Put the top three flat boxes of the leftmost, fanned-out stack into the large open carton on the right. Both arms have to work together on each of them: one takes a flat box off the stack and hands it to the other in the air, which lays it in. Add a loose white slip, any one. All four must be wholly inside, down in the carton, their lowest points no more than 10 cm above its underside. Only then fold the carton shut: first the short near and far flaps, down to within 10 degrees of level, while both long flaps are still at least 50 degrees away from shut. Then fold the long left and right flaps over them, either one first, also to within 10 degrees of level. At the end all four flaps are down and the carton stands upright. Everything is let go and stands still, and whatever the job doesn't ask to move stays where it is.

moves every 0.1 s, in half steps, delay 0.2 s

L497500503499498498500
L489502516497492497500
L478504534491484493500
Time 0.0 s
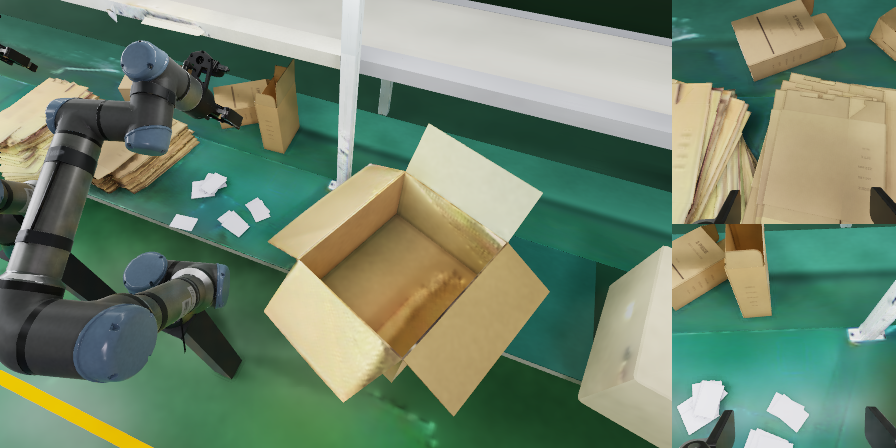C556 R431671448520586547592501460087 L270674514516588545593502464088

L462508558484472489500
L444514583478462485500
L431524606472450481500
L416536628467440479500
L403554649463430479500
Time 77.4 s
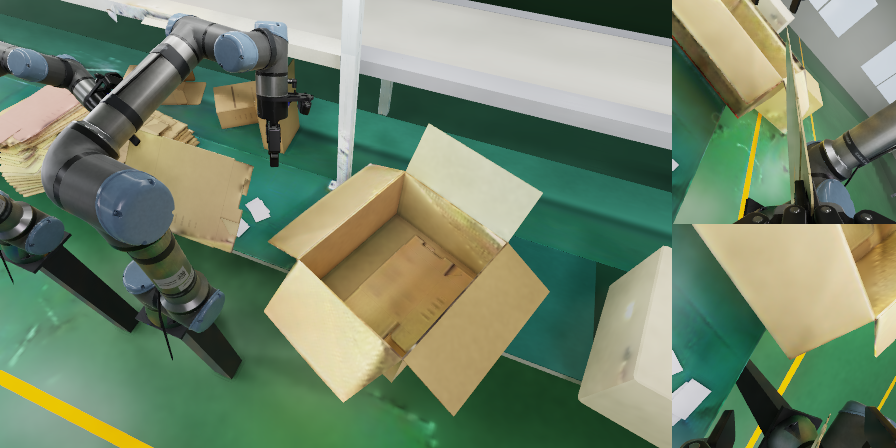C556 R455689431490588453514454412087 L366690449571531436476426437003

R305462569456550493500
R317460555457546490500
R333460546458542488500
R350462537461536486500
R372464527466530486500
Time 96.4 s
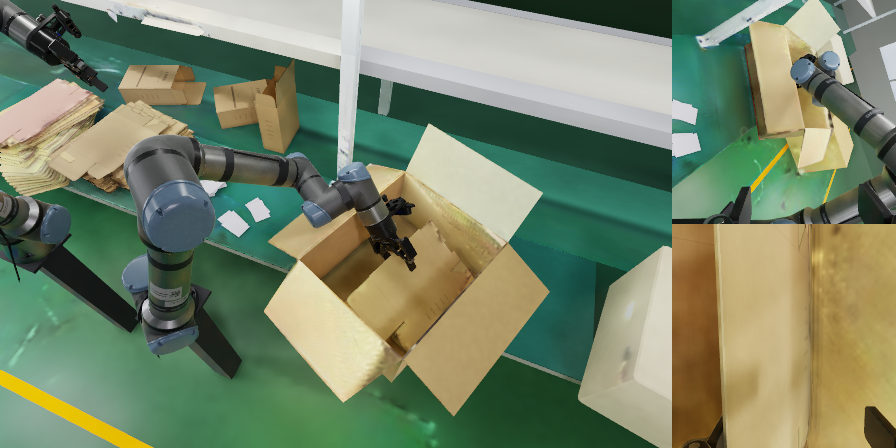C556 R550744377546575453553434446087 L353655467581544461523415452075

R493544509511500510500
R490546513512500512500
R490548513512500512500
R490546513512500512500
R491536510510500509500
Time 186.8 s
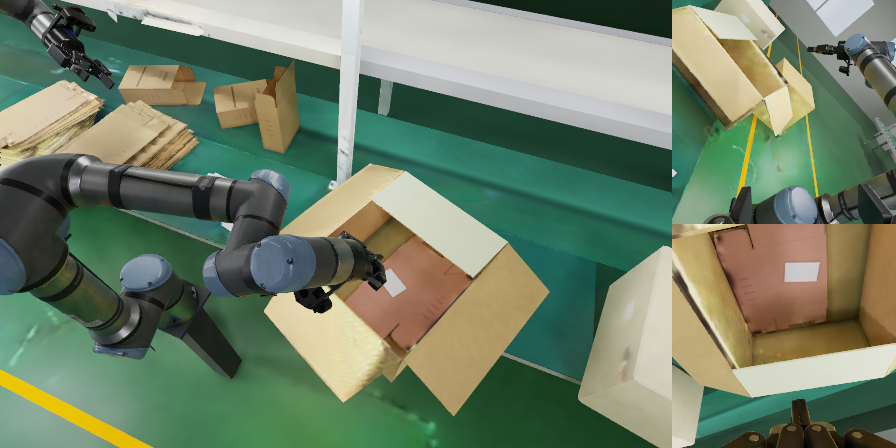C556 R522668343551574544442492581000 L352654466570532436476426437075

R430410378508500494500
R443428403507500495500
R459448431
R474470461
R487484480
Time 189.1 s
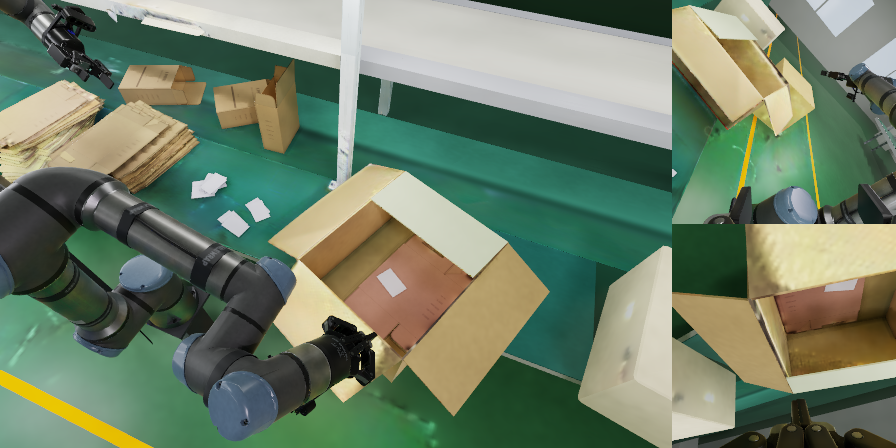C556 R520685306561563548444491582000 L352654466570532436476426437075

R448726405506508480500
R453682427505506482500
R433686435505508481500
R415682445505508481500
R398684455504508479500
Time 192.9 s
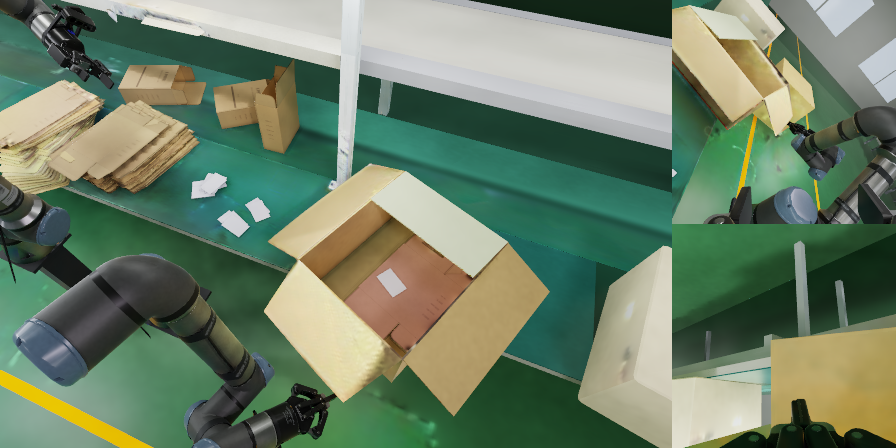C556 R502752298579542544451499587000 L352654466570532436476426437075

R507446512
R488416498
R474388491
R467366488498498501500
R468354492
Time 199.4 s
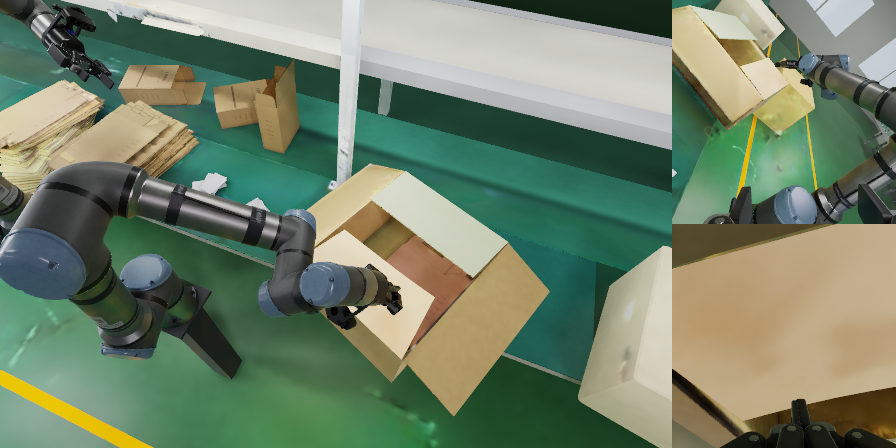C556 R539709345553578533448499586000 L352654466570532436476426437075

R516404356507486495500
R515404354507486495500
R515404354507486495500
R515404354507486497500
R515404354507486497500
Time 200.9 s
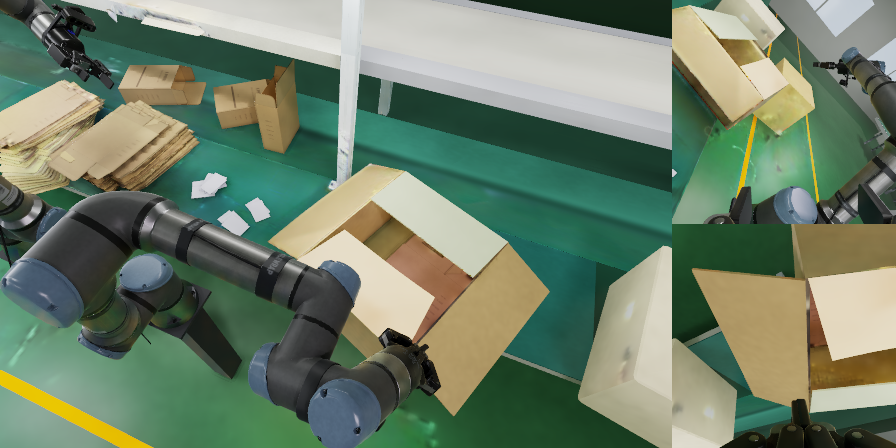C556 R543683305551573546437495577000 L352654466570532436476426437075

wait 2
R505518496
R520562480500498496500
R536630463505496491500
R546704441508492488500
R544768426512490482500
R530726439511492484500
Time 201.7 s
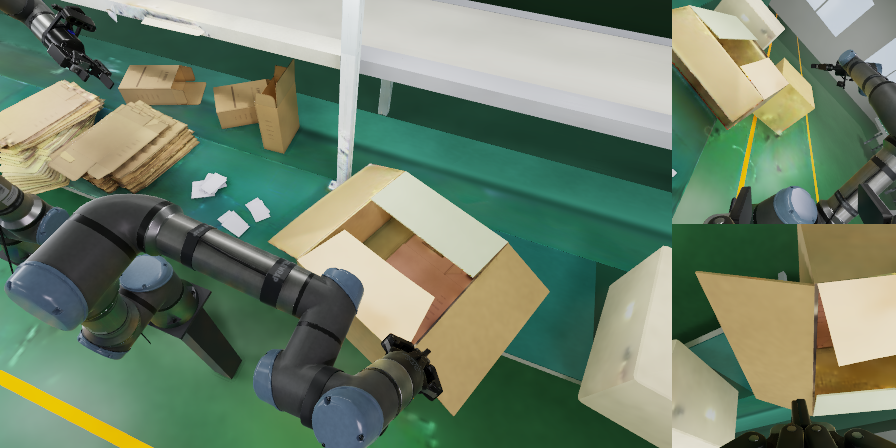C556 R546692303552572547436496577000 L352654466570532436476426437075

R515754439512492482500
R493766444511492480500
R489712459509494485500
R473716464508494483500
R464696472509494485500
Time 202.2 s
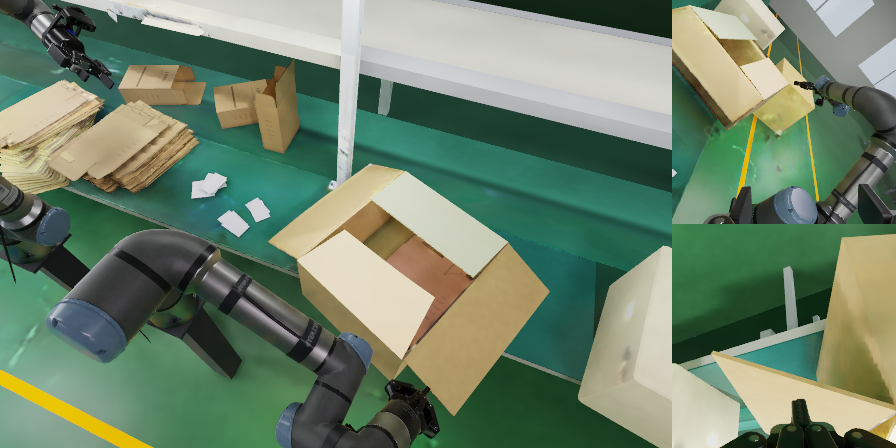C556 R550730293556564553432498574000 L352654466570532436476426437075

R465662480507494486500
R472616486505496491500
R482572493504498494500
R488540497
R493520499
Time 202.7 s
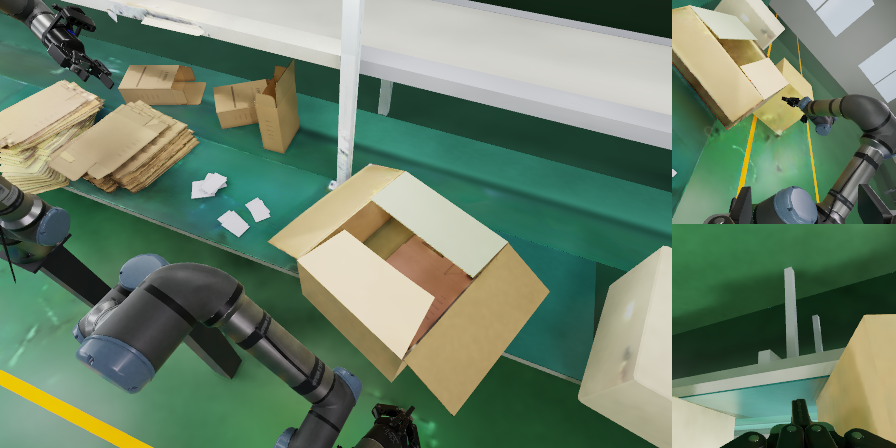C556 R546754290558558557430500572000 L352654466570532436476426437075

R496510500
R497506499
R497504499
hold
hold
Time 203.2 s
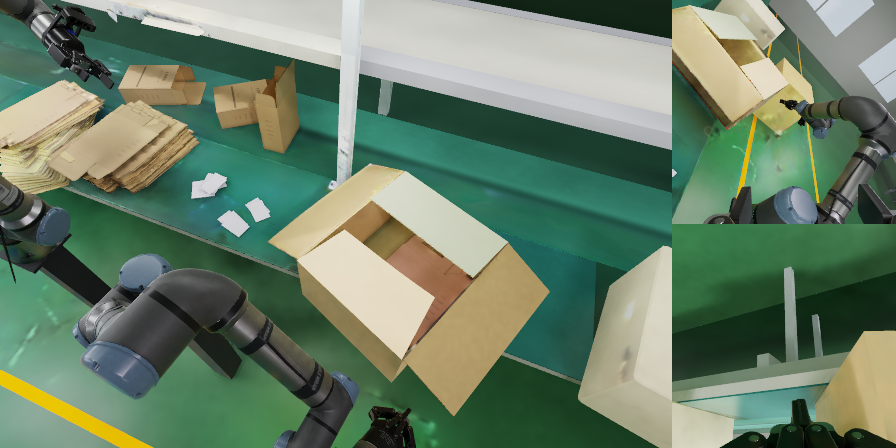C556 R545756290559557557430500572000 L352654466570532436476426437075

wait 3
R523482512
R543468523
R563452534
R577440541
R583434545
R586430548
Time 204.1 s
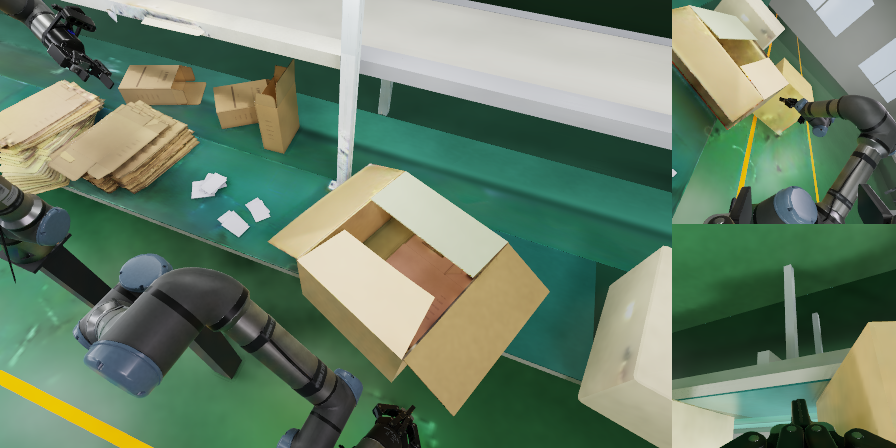C556 R550753292559557557430499572000 L352654466570532436476426437075

R580412524
R572392501
R561374480
R554360468
R541350469
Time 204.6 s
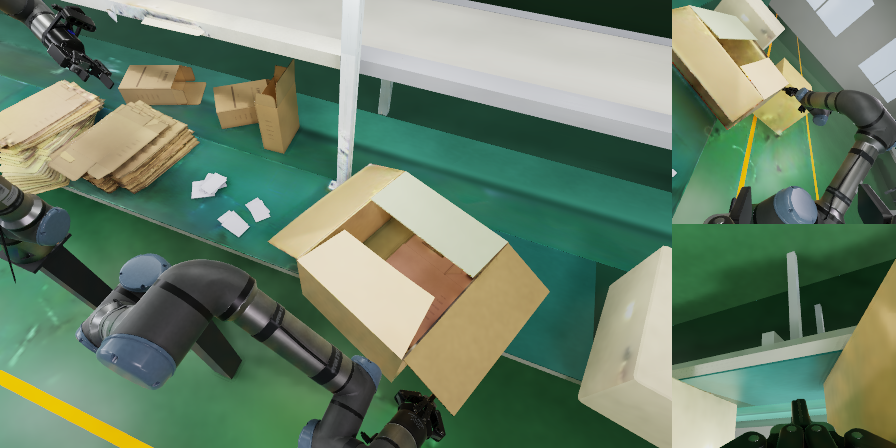C556 R561742296558557557430499572000 L352654466570532436476426437075

R532342473
R512338488
R497336503497500499500
R478342525496500502500
R463348540
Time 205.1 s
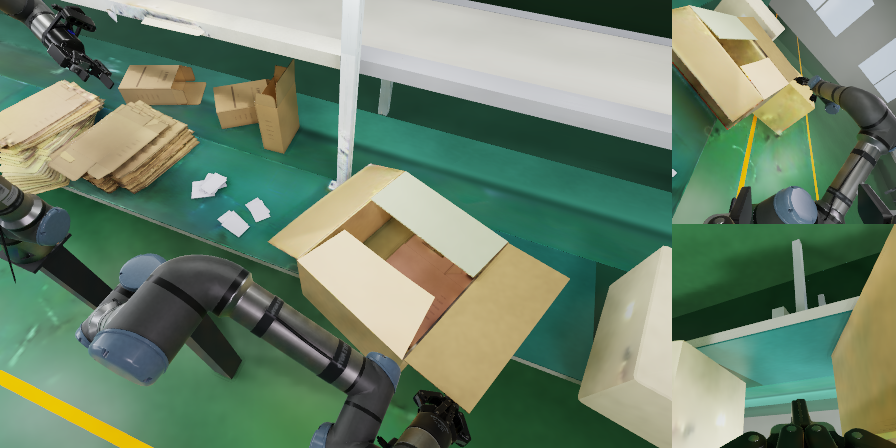C556 R566718292558557557430499572000 L352654466570532436476426437075

R447360558493500505500
R434370570493500505500
R437404566493500505500
R443432560493500505500
R452456551493500505500
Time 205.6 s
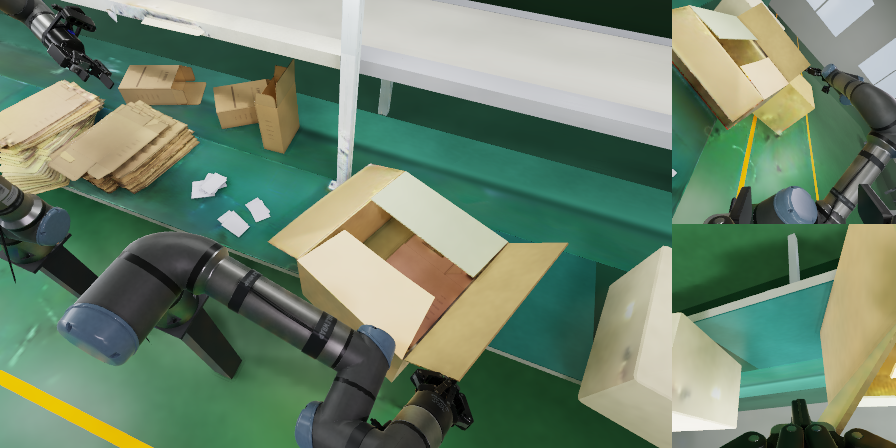C556 R559699299557560556430500572000 L352654466570532436476426437075

R458472544495500504500
R463480540495500504500
R465482539
R470486532
R470488532497500503500
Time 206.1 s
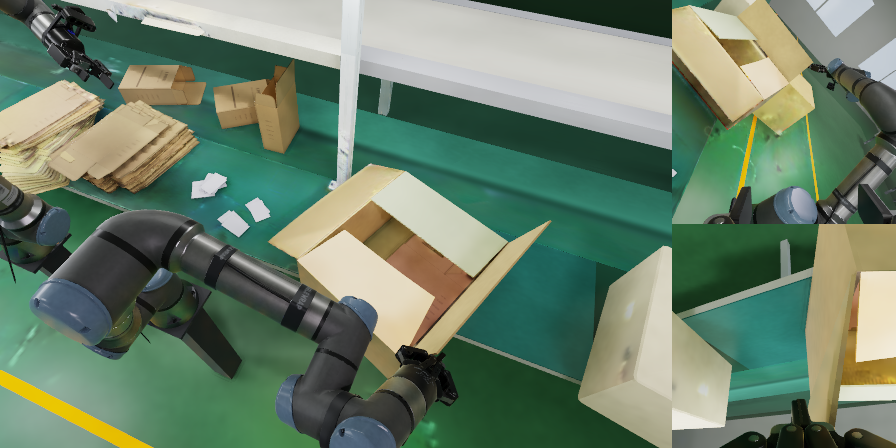C556 R553694306556563554430500572000 L352654466570532436476426437075

R470490532495500504500
R469492533495500504500
R468494536495500504500
R466494537495500504500
R464494537495500504500
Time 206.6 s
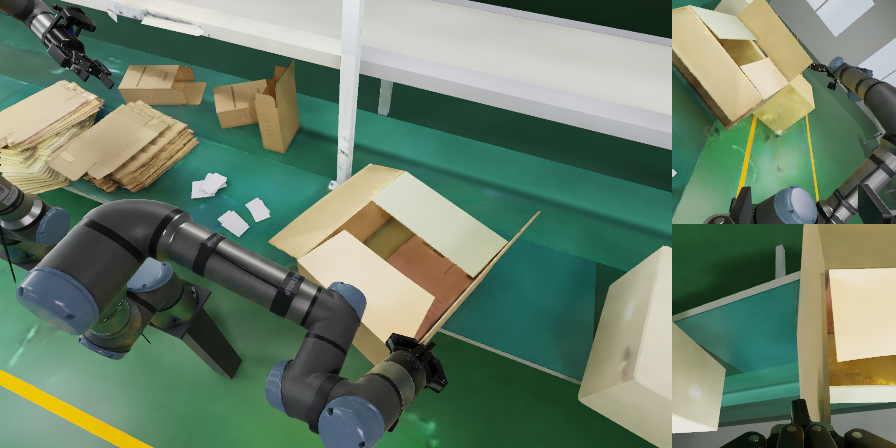C556 R548692310555565553431500572000 L352654466570532436476426437075

R470494532
R472502532
R473510529495500504500
R473518529
R473522529495500504500
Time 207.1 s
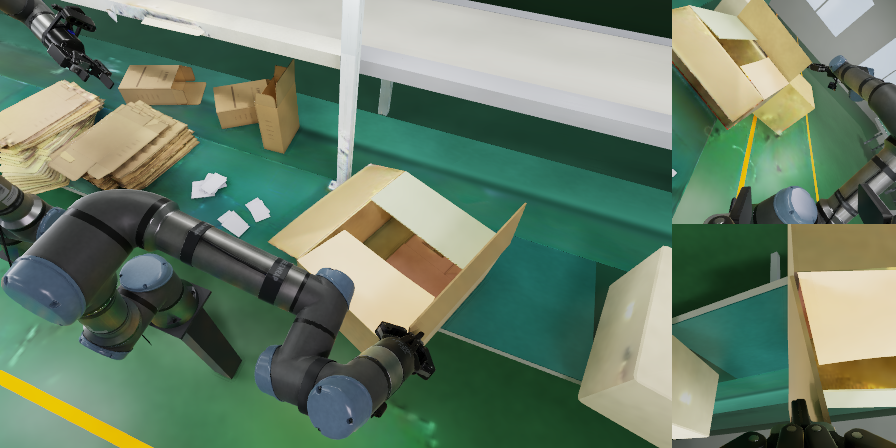C556 R543693315553567552431500572000 L352654466570532436476426437075

R473526529495500504500
R473526529495498504500
R478522525
R478524525495500504500
R478526525
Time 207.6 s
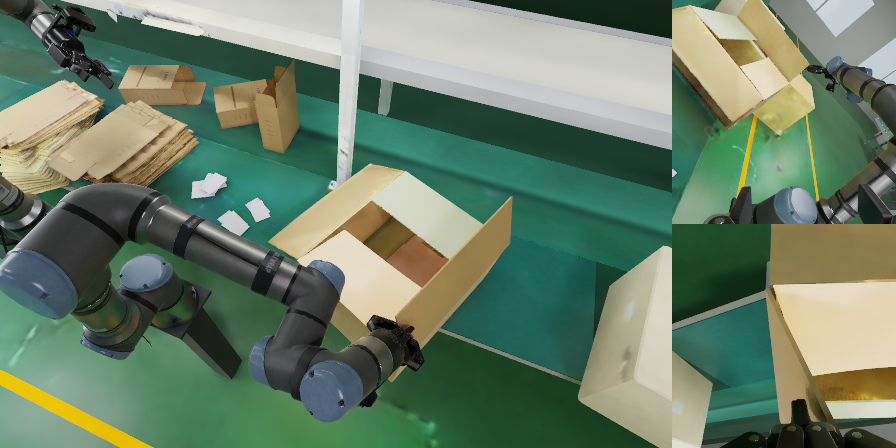C556 R539696319551569550430499572000 L352654466570532436476426437075

R476528526495500504500
R476530526495500504500
R477532527495500504500
R477532527495500504500
R480528524
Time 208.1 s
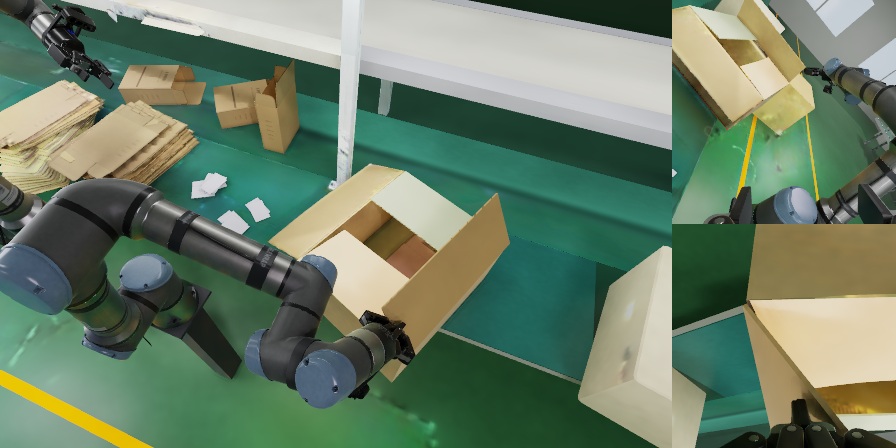C556 R536701323550572549430499572000 L352654466570532436476426437075

R480528524494500502500
R479528522
R478530525494500502500
R476532526495500504500
R476532526495500504500
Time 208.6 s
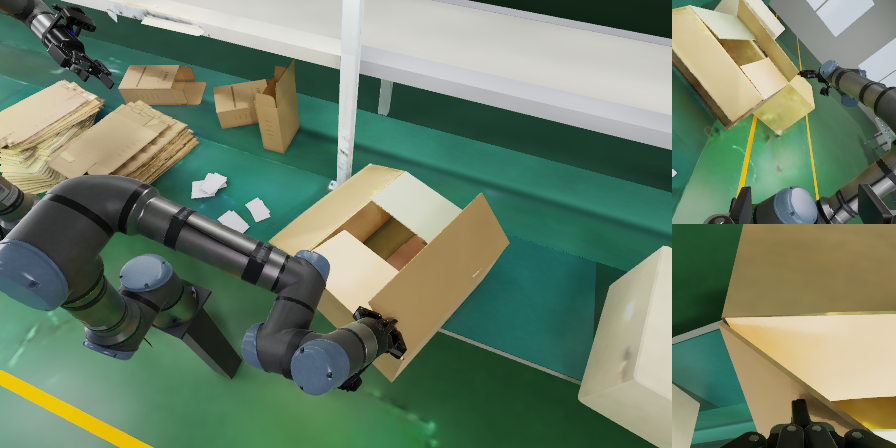C556 R533706326549574547430500572000 L352654466570532436476426437075

R474534526495500504500
R479528522
R479528522495500504500
R480528524
R478530525495500504500
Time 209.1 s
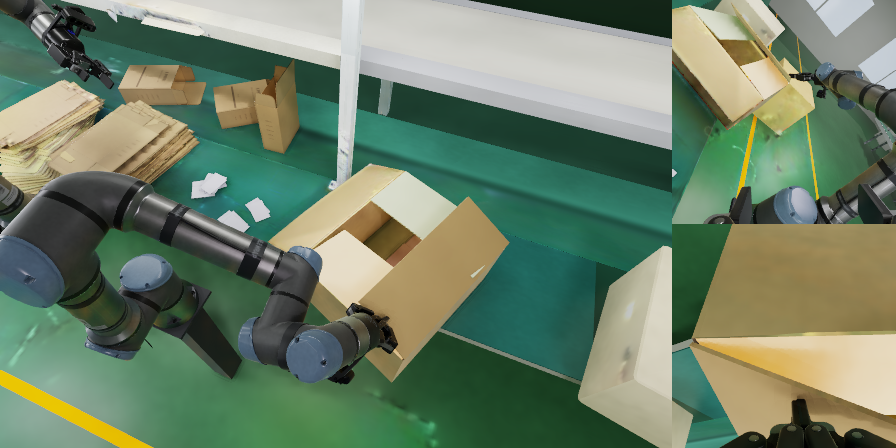C556 R529711330547576546430500572000 L352654466570532436476426437075

R476532526495500504500
R476532526495500504500
R476532526495500504500
R479528522
R486520517
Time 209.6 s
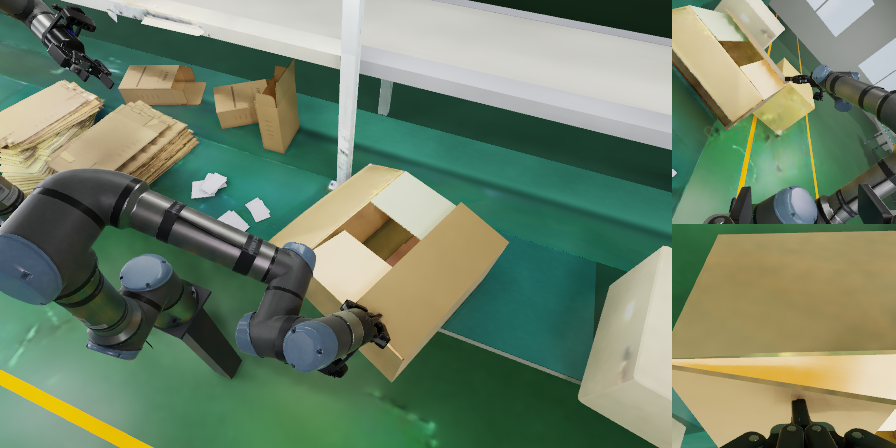C556 R526716333545578544430500572000 L352654466570532436476426437075

R490512511
R484472524493496505500
R474436540487492510500
R456414569477486517500
R442398593468480522500
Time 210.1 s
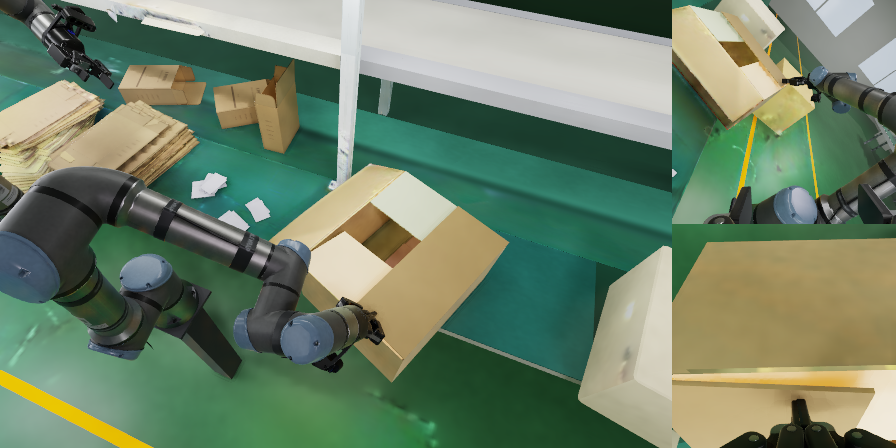C556 R523717336543580543430499571000 L352654466570532436476426437075

R430398609464478527500
R421398619461476530500
R418398623459474531500
R414400624457474532500
R434422594466480523500
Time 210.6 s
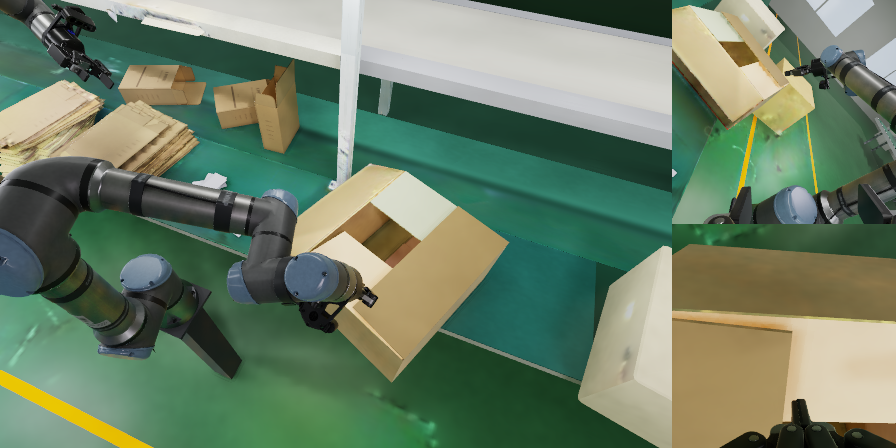C556 R513701353525592530422501562000 L352654466570532436476426437075

R434422594466480523500
R433420597465480526500
R427414608462478527500
R422406617461476530500
R417402621459474531500
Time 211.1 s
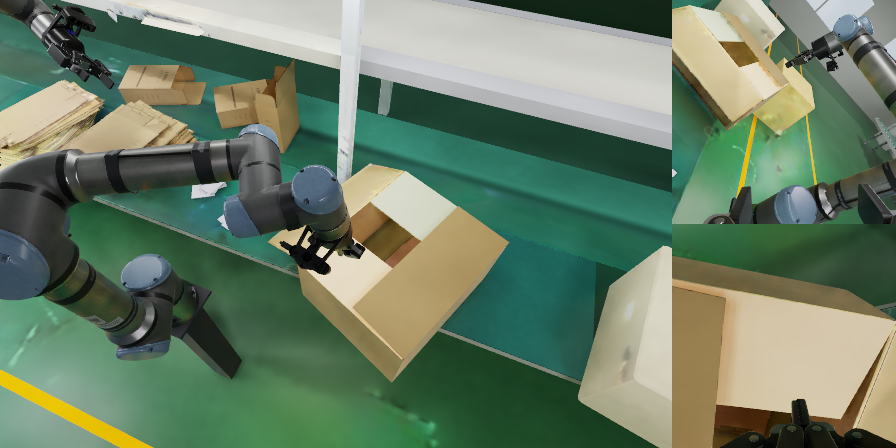C556 R504691367511598516416500554000 L352654466570532436476426437075

R416400624457474532500
R414402624457472532500
R415400626457472532500
R435424596466480523500
R456446565477486517500
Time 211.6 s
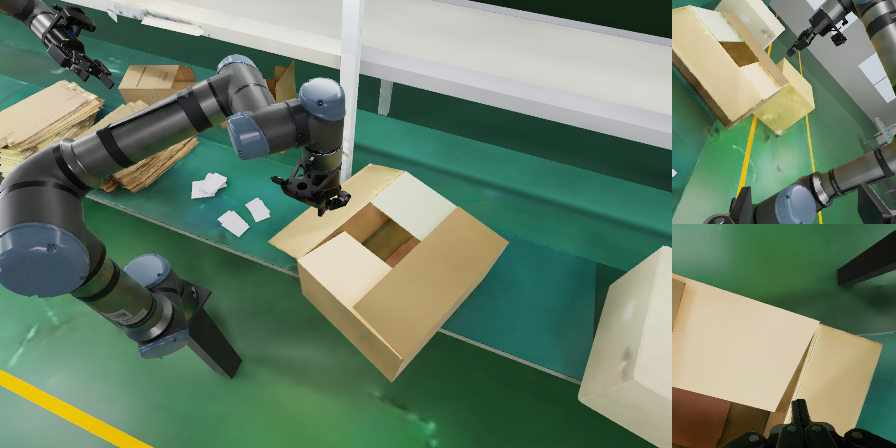C556 R491677385493600495410496543000 L352654466570532436476426437075

R475468537486492508500
R488482518493496505500
R495490509
R498494505
hold
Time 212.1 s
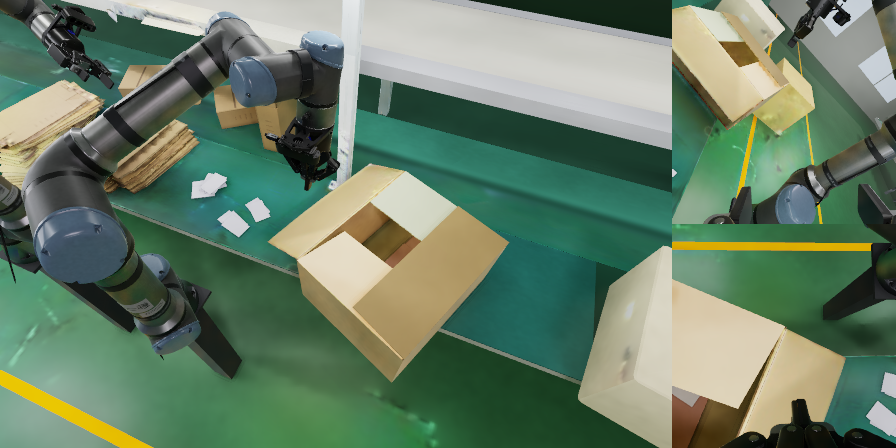C556 R486671393486598485408493538000 L352654466570532436476426437075

hold
hold
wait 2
R502514504497498499500
R502546521488490503500
R501596548472480506500
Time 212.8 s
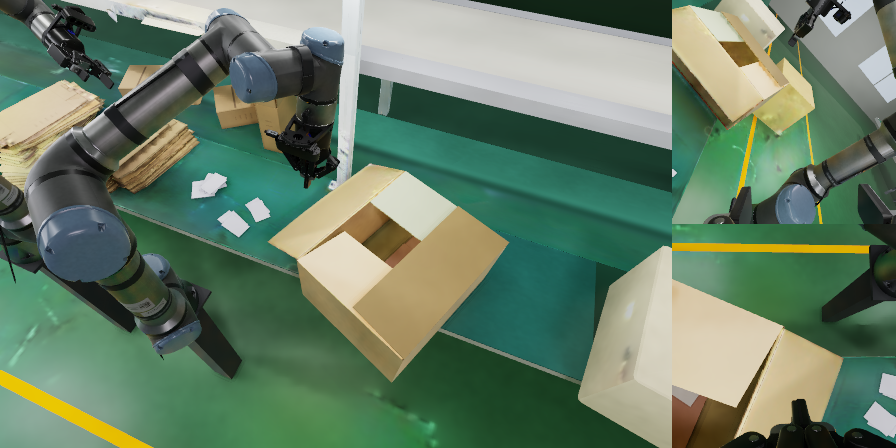C556 R486670394486598484408493537000 L352654466570532436476426437075

R495650579456466508500
R483704607438452507500
R467744625422436506500
R468698601436446504500
R452712601428436499500
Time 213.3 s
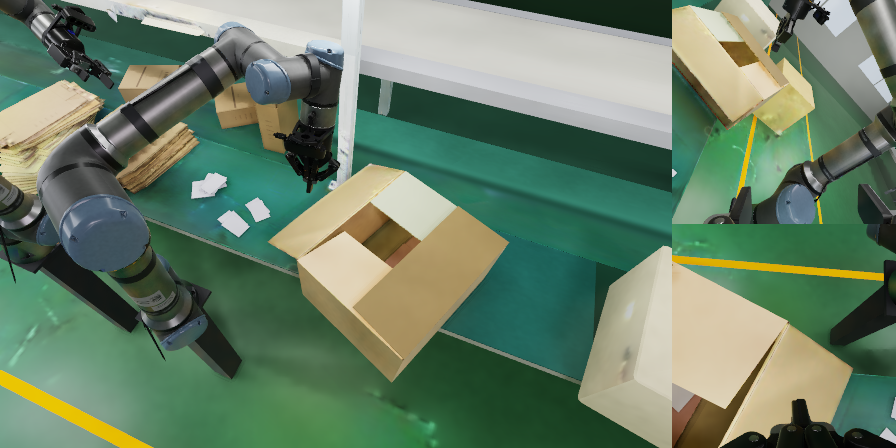C556 R485690404487592463403496524000 L352654466570532436476426437075

R438718599422424490500
R446672578437438490500
R436682578432424484500
R429678572430416480500
R422678571428404475500
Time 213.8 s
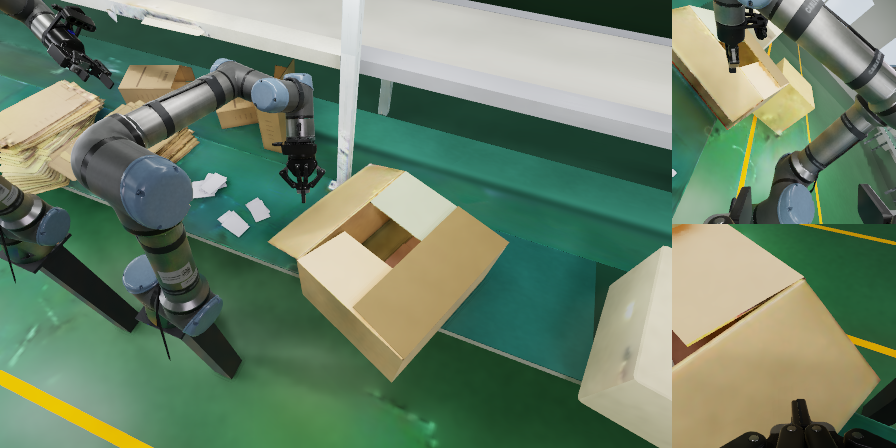C556 R478720419508572431400501490000 L352654466570532436476426437075

R419668565429400472500
R426644556437402471500
R438612544449414474500
R454578531463434479500
R471548519477456486500
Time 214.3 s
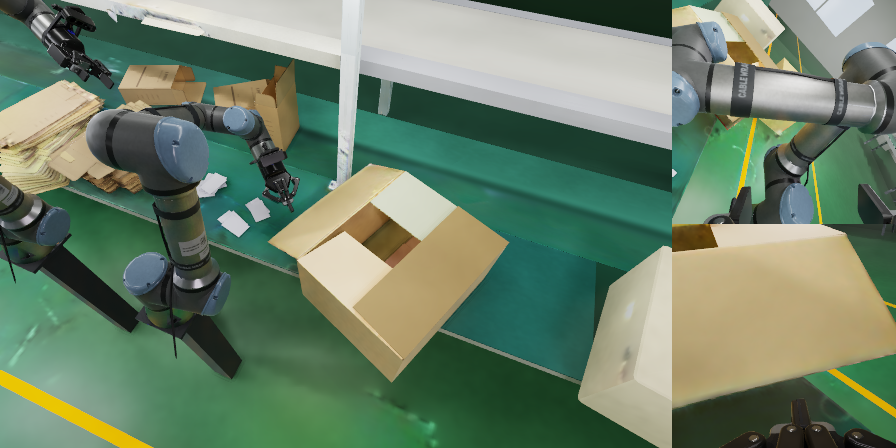C556 R467745429551542425417502444000 L352654466570532436476426437075

R482528510486476493500
R491514504492488497500
R496508500497494497500
R497504499
hold
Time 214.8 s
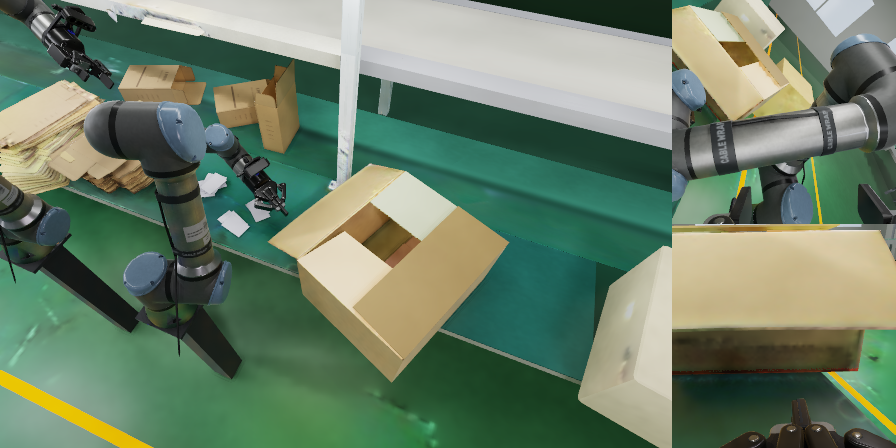C556 R463751431566532432428500430000 L352654466570532436476426437075

hold
hold
hold
hold
R509502492
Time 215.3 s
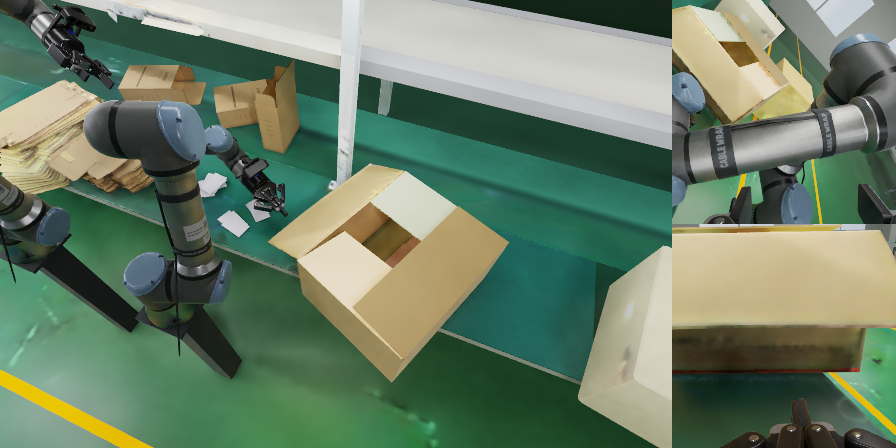C556 R463751431567531433429501429000 L352654466570532436476426437075

R517508484
R525512476
R529514472
R527514473
R528514470
R530514469
R532514469
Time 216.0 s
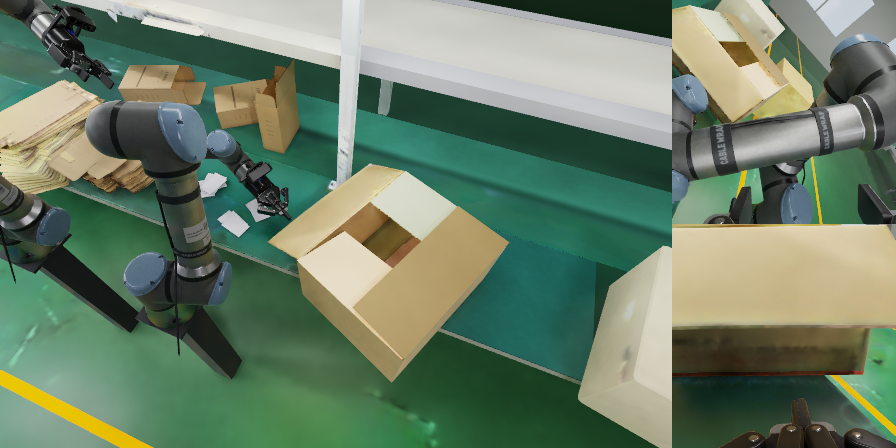C556 R467753427567531433429500429000 L352654466570532436476426437075

R534514468
R530514469
R535498465
R540482461
R544468455
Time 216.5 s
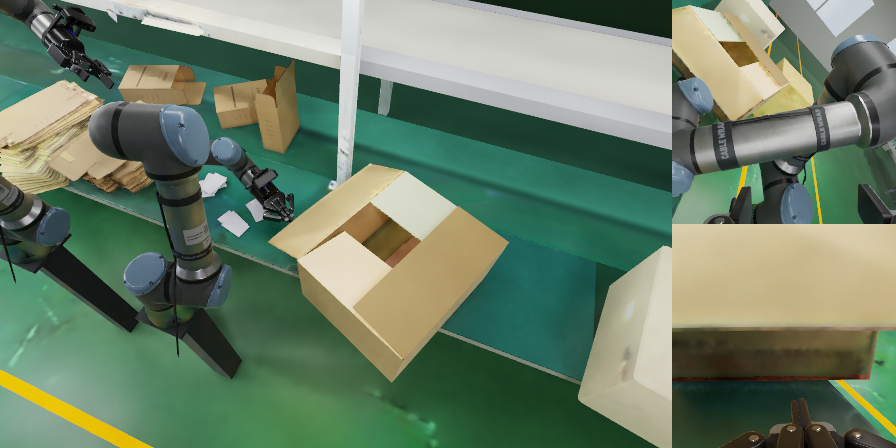C556 R471755423567531433429500429000 L352654466570532436476426437075

R548460451
R527432473
R506406493
R488382512
R476366526
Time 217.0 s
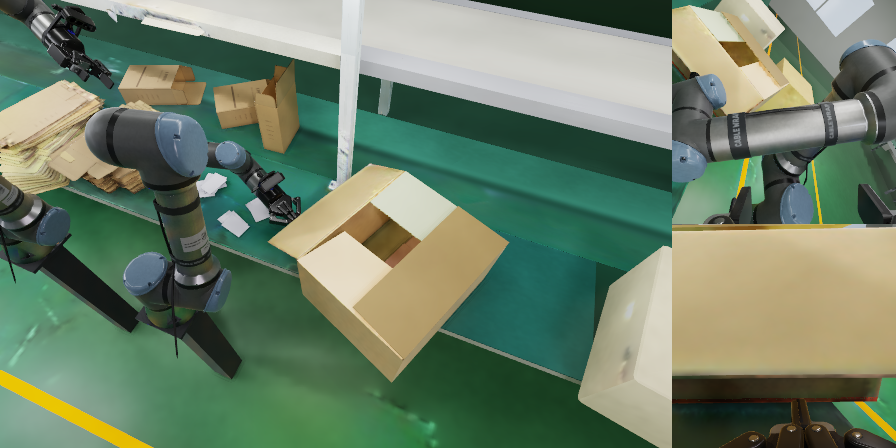C556 R477749417567531433429500429000 L352654466570532436476426437075

R476354526502500504500
R480348520
R492344508504500505500
R503344497507500506500
R516346482510500509500
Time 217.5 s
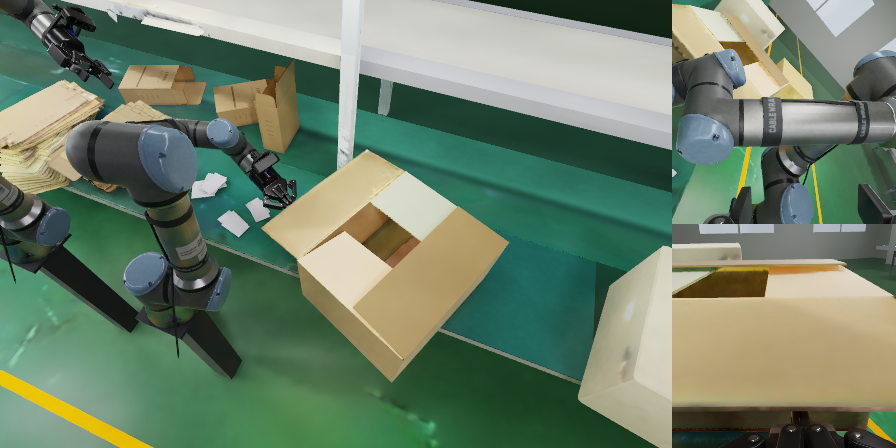C556 R474729420567531433429500429000 L352654466570532436476426437075

R528350470512502512500
R543360453518502516500
R557370440521500519500
R569382429525500522500
R577392421526500524500
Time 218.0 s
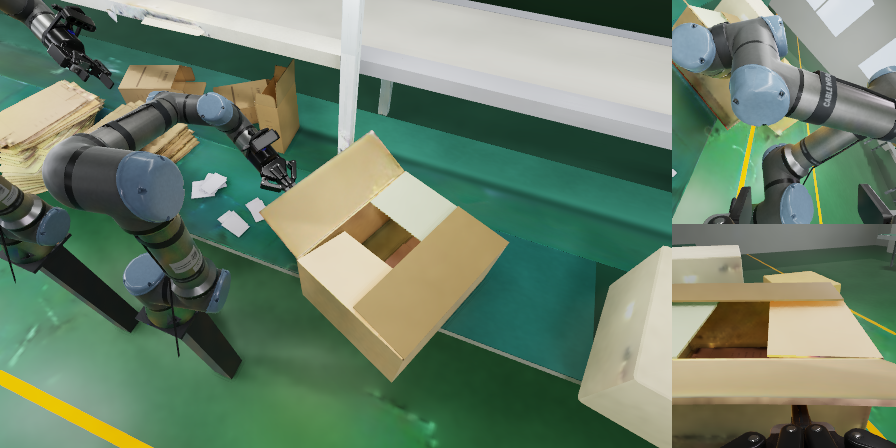C556 R478707417565539434429500430000 L352654466570532436476426437075

R569418429522500521500
R560440437518500516500
R549460448514500511500
R542472456510500509500
R538478462507500506500
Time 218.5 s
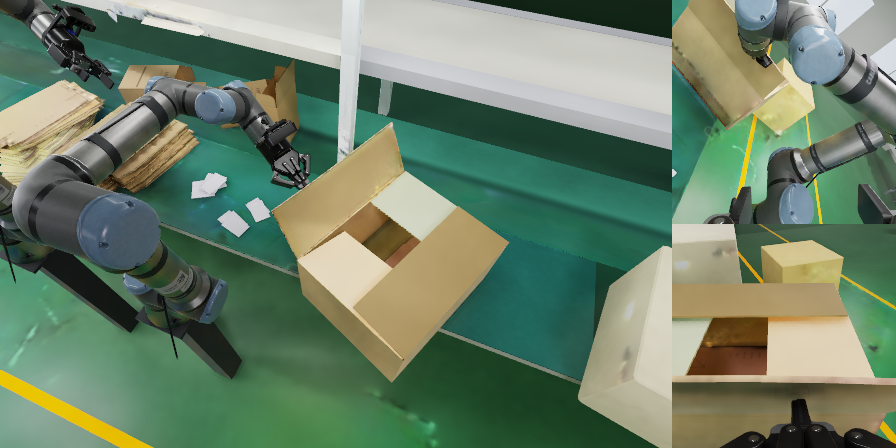C556 R488695407559553440429500430000 L352654466570532436476426437075

R536482463507500506500
R530486469506500504500
R530488469506500504500
R530492469506500504500
R531494467506500504500
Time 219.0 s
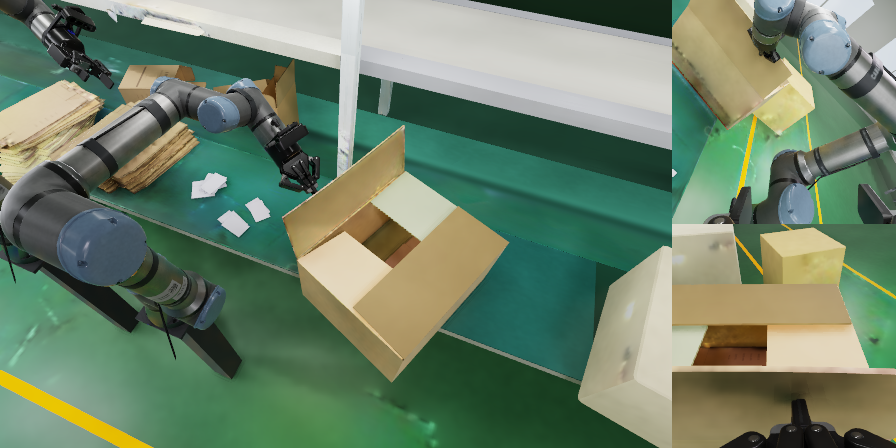C556 R493693401558557442429500430000 L352654466570532436476426437075

R532496464506500504500
R534496463507500506500
R534496463505500507500
R528498470504500505500
R527506471504500505500
